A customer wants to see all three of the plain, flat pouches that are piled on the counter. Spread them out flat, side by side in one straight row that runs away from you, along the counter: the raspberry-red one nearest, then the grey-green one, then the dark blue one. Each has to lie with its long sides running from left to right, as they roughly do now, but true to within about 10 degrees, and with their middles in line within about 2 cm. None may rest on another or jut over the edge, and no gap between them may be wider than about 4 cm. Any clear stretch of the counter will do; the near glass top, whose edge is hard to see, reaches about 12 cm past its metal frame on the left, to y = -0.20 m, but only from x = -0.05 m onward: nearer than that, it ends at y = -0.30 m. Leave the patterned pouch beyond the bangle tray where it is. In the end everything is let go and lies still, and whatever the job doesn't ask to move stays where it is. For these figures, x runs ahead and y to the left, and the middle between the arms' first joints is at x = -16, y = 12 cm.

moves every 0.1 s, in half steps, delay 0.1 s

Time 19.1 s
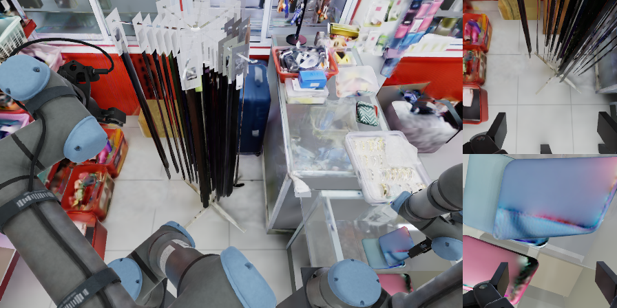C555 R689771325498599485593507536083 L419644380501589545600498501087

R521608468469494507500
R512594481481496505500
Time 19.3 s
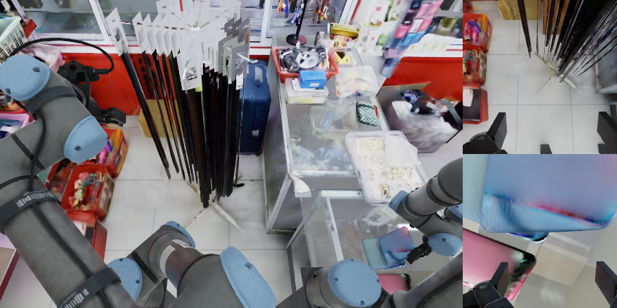C555 R692781322496596473592514537083 L419644380501589545600498501087

R503568493494498501500
R501552496
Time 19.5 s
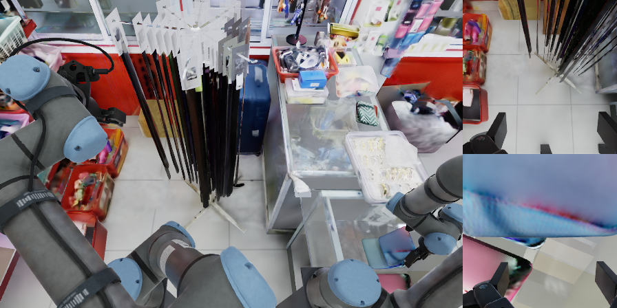C555 R692788321496595470591516538083 L419644380501589545600498501087

R496532507
R492524518
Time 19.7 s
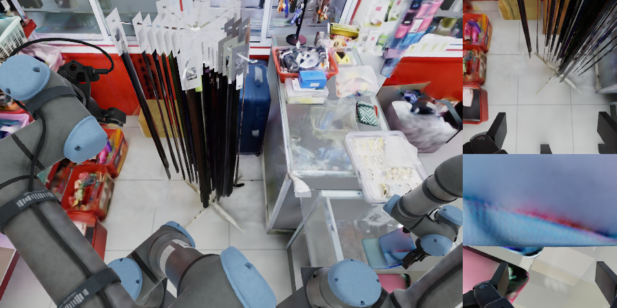C555 R692791321496595471591515538083 L419644380501589545600498501087

R479512534500510500500
R471506542500518500500
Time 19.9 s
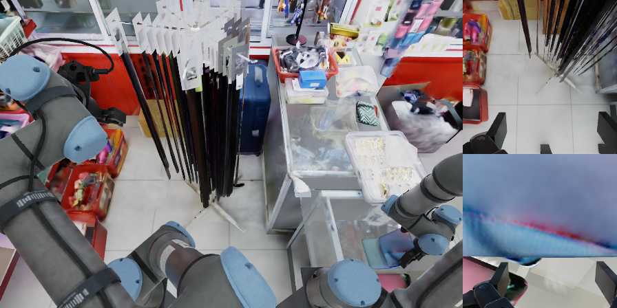C555 R691792324496596471592515537083 L419644380501589545600498501087

R466502547500526500500
R469500551500526500500
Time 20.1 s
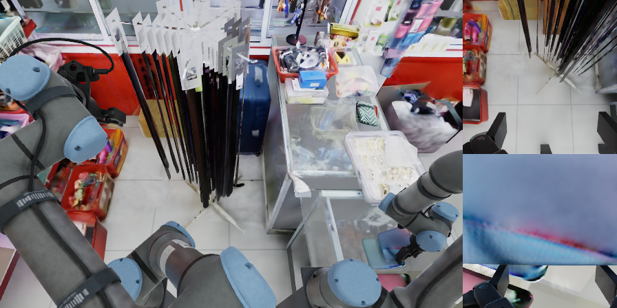C555 R688793328493595471594515529083 L419644380501589545600498501087

R471500552500526500500
R472500554500526500500
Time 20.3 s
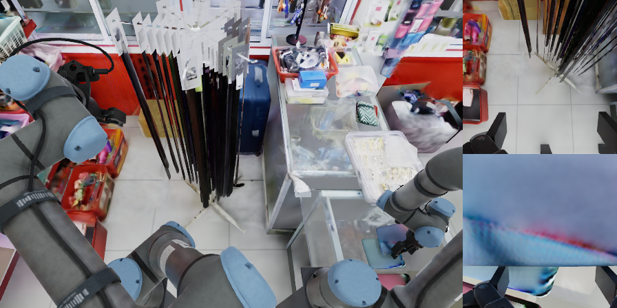C555 R685793333491595472597515521083 L419644380501589545600498501087

R474500553500526500500
R476500553500526500500
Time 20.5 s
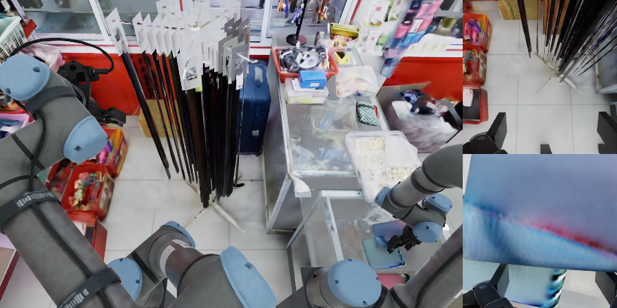C555 R683793338489596473598515513083 L419644380501589545600498501087

R482504547500522498500
R488506544499516496500
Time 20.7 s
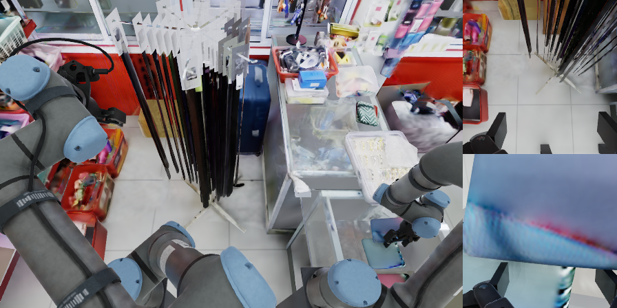C555 R681792342487596474599515505083 L419644380501589545600498501087

R493500530499508496500
R495492524
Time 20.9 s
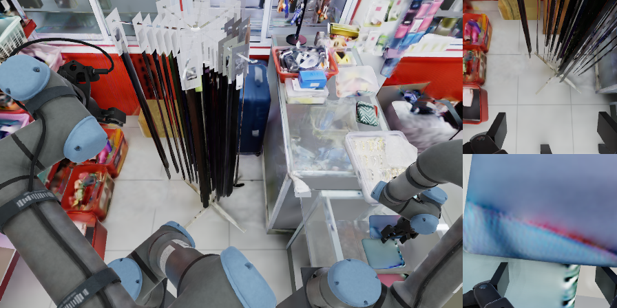C555 R680793346488596474599513502083 L419644380501589545600498501087

R498464509499502496500
R501440506501502494500
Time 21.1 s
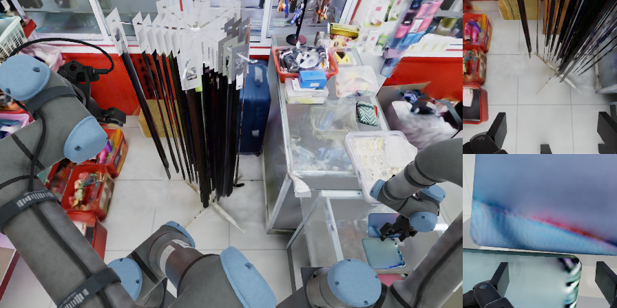C555 R680791347488596474599513502083 L419644380501589545600498501087

R505428503502512489500
R510438506501522487500
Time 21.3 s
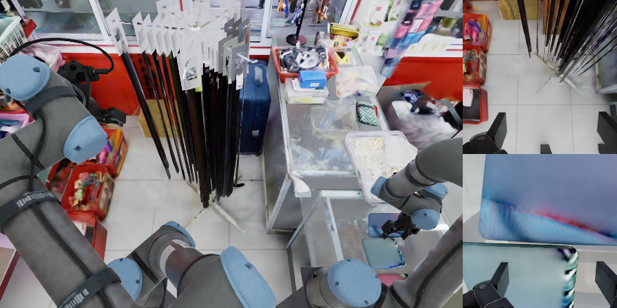C555 R681784347490596474599510500083 L419644380501589545600498501087

R517456512502544483500
R522470515502558481500
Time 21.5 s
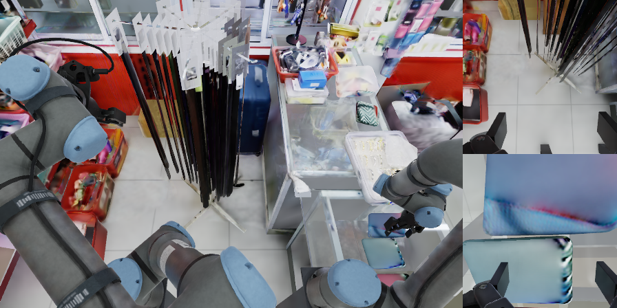C555 R682779348492597476599505489083 L419644380501589545600498501087

R532480521505580478489
R537478526507592478489
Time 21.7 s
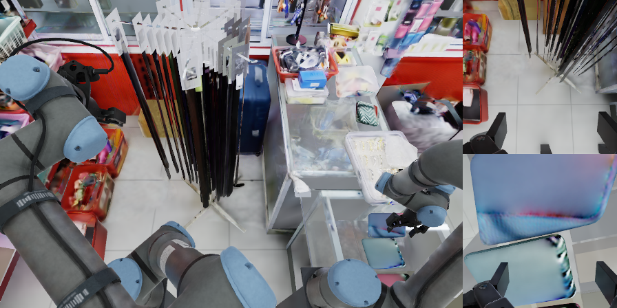C555 R684778350493597478594499467083 L419644380501589545600498501087

R542476529509602477481
R542474529509604479491
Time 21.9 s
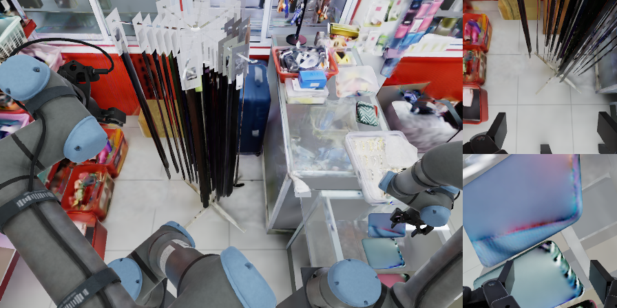C555 R688776352494598483579494439072 L419644380501589545600498501087

R542474529510604481485
R542476529510604483492
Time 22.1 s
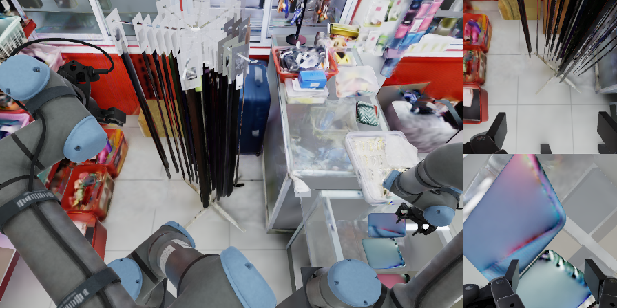C555 R692773355495599488554492416064 L419644380501589545600498501087

R540476530511602485485
R541476527511600487491
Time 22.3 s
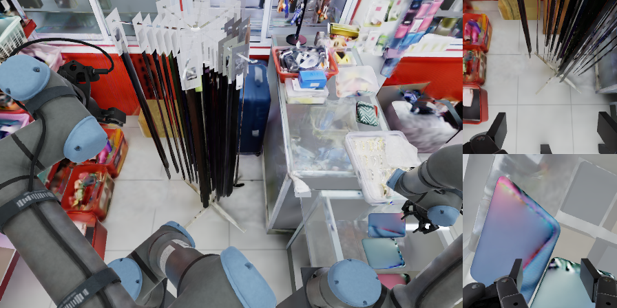C555 R695771358497600492524493403057 L419644380501589545600498501087

R534478523510584491488
R529482520509572494494
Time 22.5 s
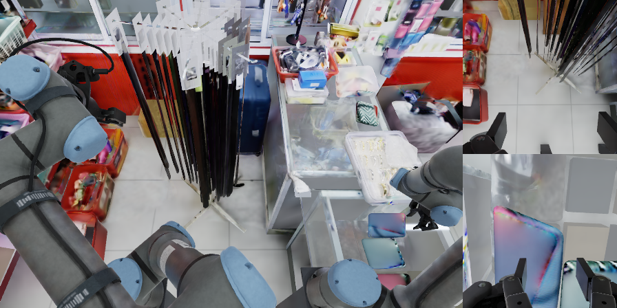C555 R699769360499600496494496400049 L419644380501589545600498501087

R520488514507548496494
R514492509505532497500
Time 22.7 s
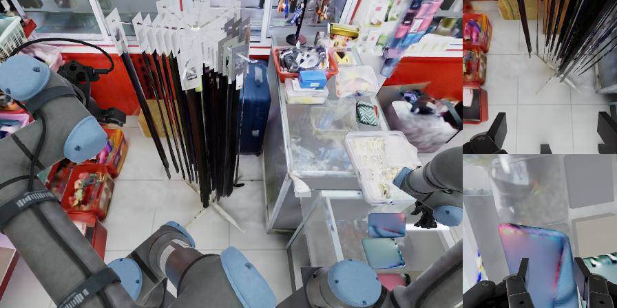C555 R701768362500600498476498403045 L419644380501589545600498501087

R507496503502512500500
R502498501
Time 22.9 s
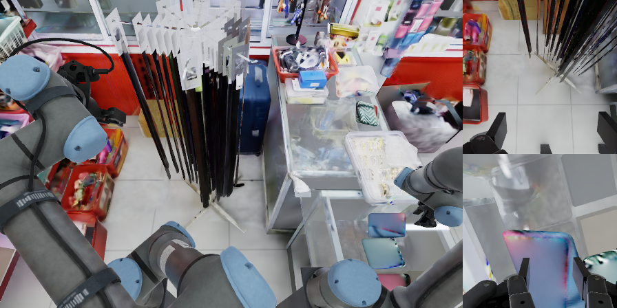C555 R701768362500600500471500404044 L419644380501589545600498501087

hold
hold
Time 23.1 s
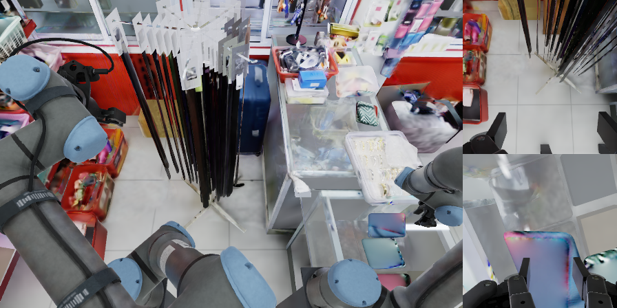C555 R701768362500600499471499404044 L419644380501589545600498501087

hold
R506508499
R510518500
R524544496
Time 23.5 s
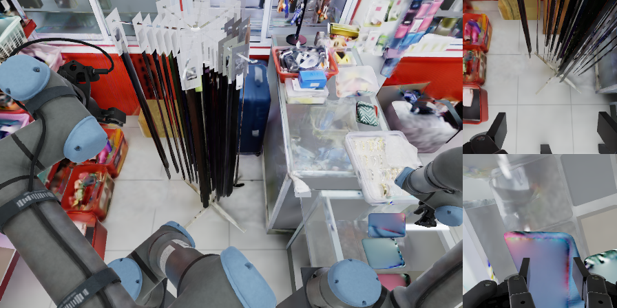C555 R702768362500600500471500404044 L419644380501589545600498501087

R532566495
R537588493
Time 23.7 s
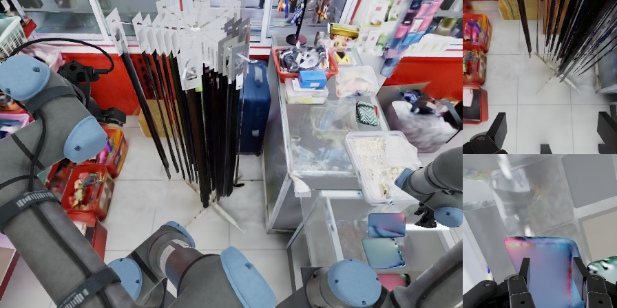C555 R705774362500600500471500404044 L419644380501589545600498501087

R534598494
R519588495
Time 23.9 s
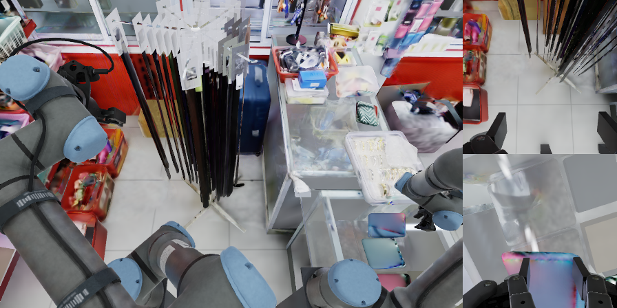C555 R708782361500600500471500404044 L419644380501589545600498501087

R507570496
R496548499
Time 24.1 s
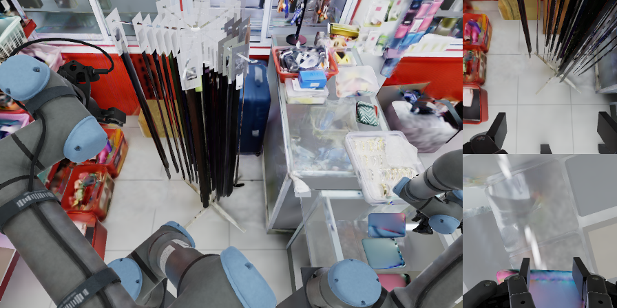C555 R709788361500600500471500404044 L419644380501589545600498501087

R494540499
R477524507
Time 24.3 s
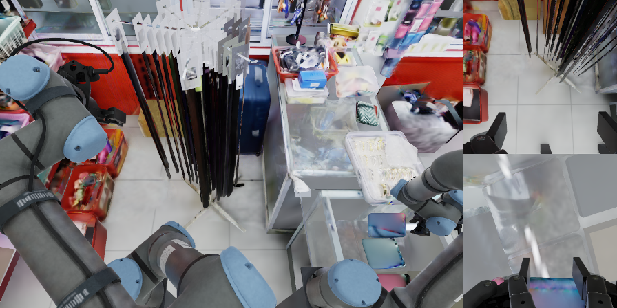C555 R709792361500600500471500404044 L419644380501589545600498501087

R464514515500496500500
R447506519500494500500
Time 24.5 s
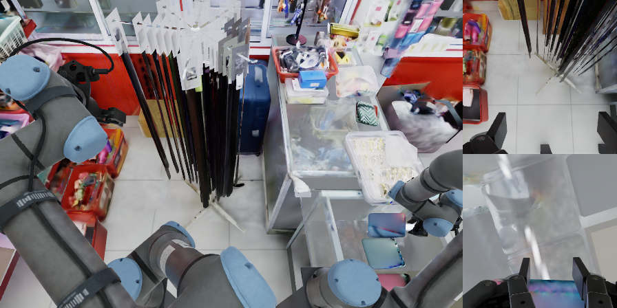C555 R706794362500600499471499404044 L419644380501589545600498501087

R445502521500492500500
R441500518
